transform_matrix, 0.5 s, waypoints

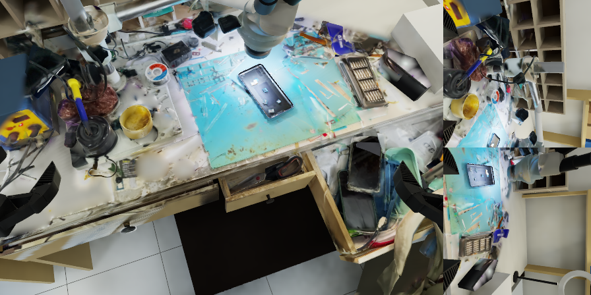R 385 -322 198, 93 26 -27, 26 -96 0, 94. L 365 342 200, 93 -24 -27, -25 -97 0, 94. Camera 153 14 703, 42 1 -91, 3 -100 0
right matrix: 0.262 0.265 0.928 0.385 0.068 -0.964 0.256 -0.322 0.963 -0.003 -0.270 0.198; gripper: 0.094
left matrix: 0.264 -0.247 0.932 0.365 -0.064 -0.969 -0.239 0.342 0.962 0.003 -0.271 0.200; gripper: 0.094

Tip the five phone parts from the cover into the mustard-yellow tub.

right matrix: 0.437 0.414 0.798 0.510 0.208 -0.910 0.358 -0.192 0.875 0.009 -0.484 0.129
